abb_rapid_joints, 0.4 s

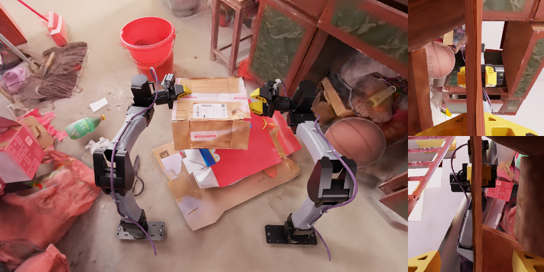R joints 2 102 82 20 -80 92, 418 -131 367, 13 99 1, -2 1 -100, 47. L joints -5 107 89 16 71 -90, 458 112 363, 24 -97 -1, 3 -1 100, 3. Camera -115 21 966, 53 3 -85, 3 -100 -2
T_ROB_R: MoveAbsJ [2.3,101.6,82.3,20.1,-80.3,92.3], vmax, fine, tool0;
T_ROB_R: g_MoveTo 47.2;
T_ROB_L: MoveAbsJ [-5.2,106.5,89.2,15.6,71.2,-89.8], vmax, fine, tool0;
T_ROB_L: g_MoveTo 3.0;

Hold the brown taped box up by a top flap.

T_ROB_R: MoveAbsJ [5.9,103.5,83.3,20.9,-74.5,92.7], vmax, fine, tool0;
T_ROB_R: g_MoveTo 46.0;
T_ROB_L: g_MoveTo 0.0;
